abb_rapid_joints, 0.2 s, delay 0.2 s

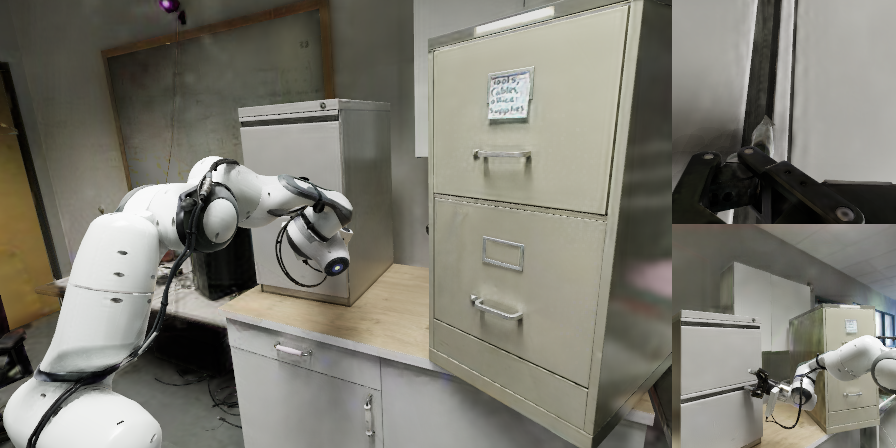R joints 5 25 -2 -96 133 115 -66, 805 197 371, 64 70 33, -44 -3 90, 88. Camera -171 -562 602, 80 54 -24, 55 -83 -6
MoveAbsJ [5.0,24.6,-2.0,-96.1,133.2,114.6,-66.0], vmax, fine, tool0;
g_MoveTo 88.3;

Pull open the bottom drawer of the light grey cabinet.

MoveAbsJ [5.3,24.9,-1.7,-94.7,133.3,115.0,-65.6], vmax, fine, tool0;
g_MoveTo 88.2;
